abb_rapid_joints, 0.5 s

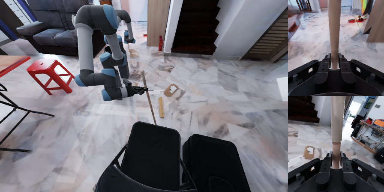R joints -258 -66 101 -74 -25 194, 446 -644 645, 82 50 -27, 57 -74 36, 18. L joints -104 -30 105 -224 -72 -5, -26 999 423, -10 87 -49, 99 7 -8, 17. Camera 476 -1114 1162, -5 61 -79, 100 8 0
T_ROB_R: MoveAbsJ [-258.4,-66.1,101.3,-74.0,-24.6,194.1], vmax, fine, tool0;
T_ROB_R: g_MoveTo 17.5;
T_ROB_L: MoveAbsJ [-104.2,-30.3,105.5,-224.2,-72.1,-5.3], vmax, fine, tool0;
T_ROB_L: g_MoveTo 16.6;

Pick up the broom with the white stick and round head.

T_ROB_R: MoveAbsJ [-260.0,-60.4,94.4,-67.5,-25.9,189.3], vmax, fine, tool0;
T_ROB_R: g_MoveTo 0.0;
T_ROB_L: MoveAbsJ [-104.2,-28.7,104.7,-225.1,-72.1,-5.3], vmax, fine, tool0;
T_ROB_L: g_MoveTo 0.3;
